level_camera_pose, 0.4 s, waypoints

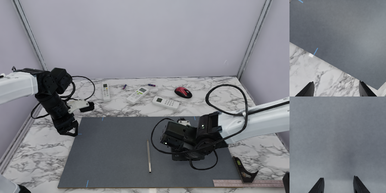R 123 584 375, -8 88 48, 100 6 5, 41. L -281 535 447, 14 99 9, 54 0 -84, 61. Camera 656, -1 65 76, 100 1 0
R531646344492588548600506505041 L430634362514599509554500416061

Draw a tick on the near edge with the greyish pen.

R505647354497561579600501504040 L430634362514599509554500416062
